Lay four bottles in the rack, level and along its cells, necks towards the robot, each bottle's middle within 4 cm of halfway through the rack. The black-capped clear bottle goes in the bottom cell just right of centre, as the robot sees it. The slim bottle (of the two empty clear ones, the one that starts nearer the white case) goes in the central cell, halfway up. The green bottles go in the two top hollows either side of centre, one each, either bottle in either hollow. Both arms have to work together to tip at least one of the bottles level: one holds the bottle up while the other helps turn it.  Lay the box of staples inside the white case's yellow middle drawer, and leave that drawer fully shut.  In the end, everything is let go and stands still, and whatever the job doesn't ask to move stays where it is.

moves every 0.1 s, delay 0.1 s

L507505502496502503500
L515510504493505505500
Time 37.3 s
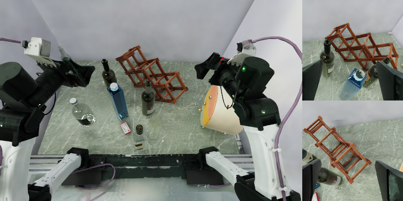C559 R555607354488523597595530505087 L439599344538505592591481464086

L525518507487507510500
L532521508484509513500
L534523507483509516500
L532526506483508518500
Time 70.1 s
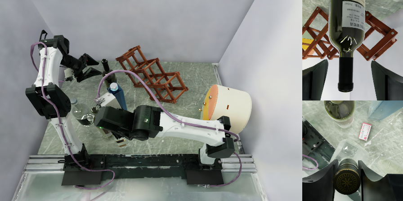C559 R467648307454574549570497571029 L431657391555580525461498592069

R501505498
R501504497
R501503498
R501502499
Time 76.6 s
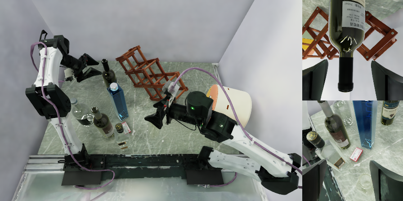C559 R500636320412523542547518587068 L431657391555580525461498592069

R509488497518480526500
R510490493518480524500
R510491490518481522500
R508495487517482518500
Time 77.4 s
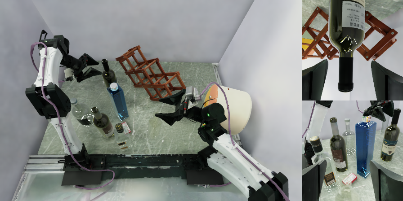C559 R509636325406479525525507597068 L431657391555580525461498592069

R498512490503493503500
R498515493501495502500
R498516494501495501500
R499517495500496501500
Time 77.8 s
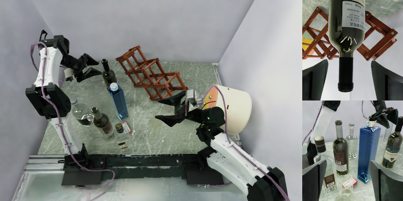C559 R509636323406474520520502598068 L431657391555580525461498592069

R499517495500496501500
R500514495499497500500
R500511495498497500500
R500509495498497499500
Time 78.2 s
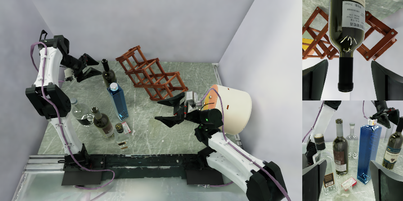C559 R508639323406473519519501598068 L431657391555580525461498592069

R500510495497497499500
R499512495497497498500
R499512496496497498500
R499511497496498498500
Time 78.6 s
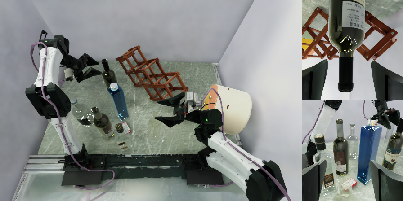C559 R508639323406472518518500598068 L431657391555580525461498592069

R499508498497499499500
R500504498
R499503499
hold
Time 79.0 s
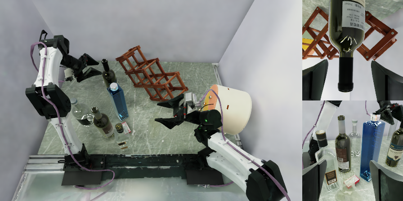C559 R508642322405474517517503598068 L431657391555580525461498592069

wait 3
L510500502
L520500503
L529501505
L535502506
L534501509
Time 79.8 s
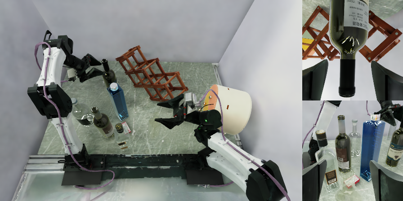C559 R508642322405474517517503598068 L435658391556580524462499593069

L530501511
L520501510
L512501507
L504501505
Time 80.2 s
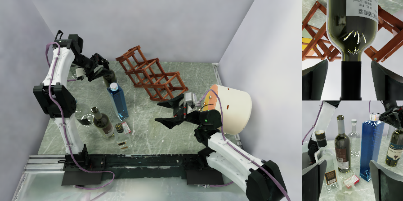C559 R508642323405474518518503598068 L444659394556579524463498593069

L501502503
L502502501
L502502501
L502502501
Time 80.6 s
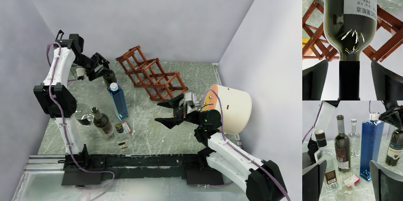C559 R508642323405474518518504598068 L444659394555579525462498592069

L502501500500500500460
L502500500500501500460
L502500499500501500460
L501500499500501500468
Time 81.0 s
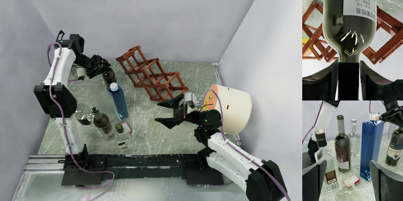C559 R508642323405474518518504598068 L445659395555580525461498592030

L501500500500500500473
L501500500500500500473
L500500500500500500473
L501493500501501499490
L502486500
L503477499503501498490
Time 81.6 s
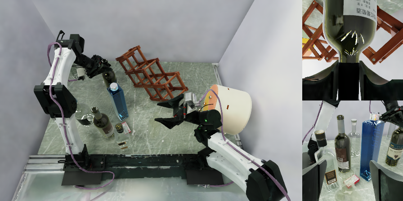C559 R508642323405474518518504598068 L445659395555580525461498592028

L504468501505501497490
L504469501506501495490
L505472503507501495490
L505479503506501494490
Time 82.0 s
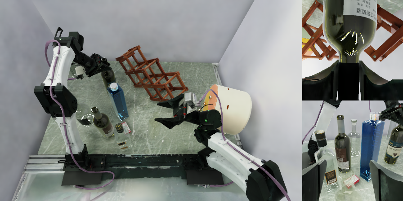C559 R508642323405474518518504598068 L444656394553581524461498592028

L505481502505501494490
L505481503505501494490
L505482503505501494490
L505482502505501495490
L505483502505501495490
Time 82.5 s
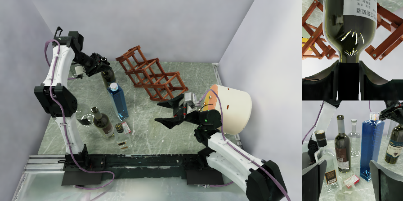C559 R508642323405474518518504598068 L444655394554581525461497592028

L504486502504501496490
L503489501503501497490
L501492501502501498490
L500496500
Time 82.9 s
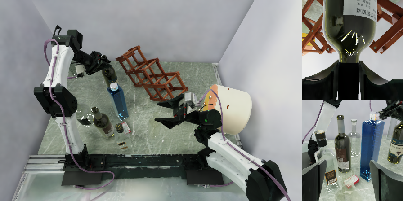C559 R508642323405474518518504598068 L446652394557578527462496592028

hold
L499504499
L498504500
L499504500
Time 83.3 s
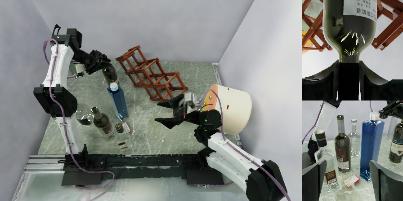C559 R508642323405474518518504598068 L446650394558577528462495592028

L499504500
L500504501
L499503501
L499503501
L499494493503504499490
L499484485507508498490
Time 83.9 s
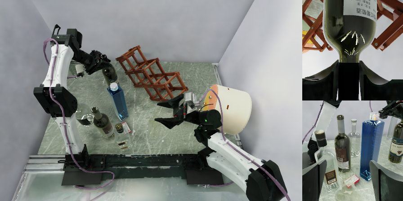C559 R508642323405474518518504598068 L446650394558577527462496593028

L500470476512513496490
L502458467517517494490
L504453465519517494490
L507451465519516494490
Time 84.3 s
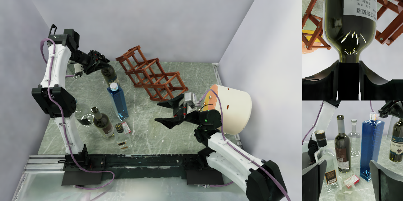C559 R508642323405474518518504598068 L445647391562574527472489595028

L509456467517514494490
L508463470515513494490
L508461468518514493490
L509456465522516492490
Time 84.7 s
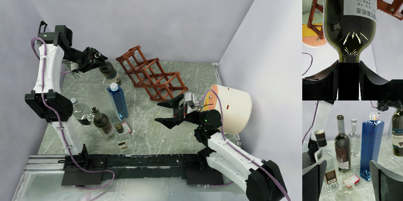C559 R508642323405474518518504598068 L446637384568567530483476595028

L509450464526516492490
L511446464529516492490
L513448467531516492490
L514452471531517492490
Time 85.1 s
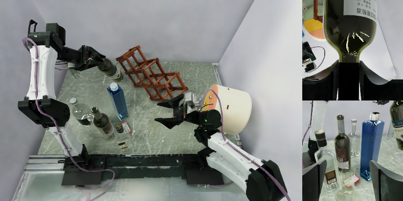C559 R508642323405474518518504598068 L447626375574559533492459591028

L517457475532517493490
L519459479534518493490
L518466484532516494490
L516469488530514494490
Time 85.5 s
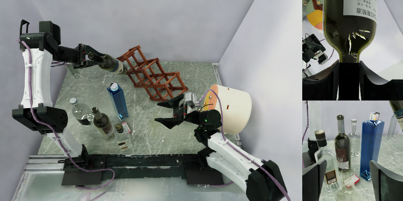C559 R508642323405474518518504598068 L450617369580549535501441581028

L517473491528513495490
L517475493527513495490
L516477495527512496490
L515478497528512496490
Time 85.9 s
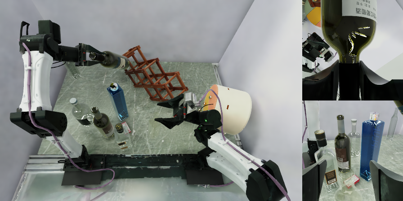C559 R508642323405474518518504598068 L453614367584542535505430571028

L514479498528511497490
L514478499529511497490
L514480501530511497490
L514483503531512497490
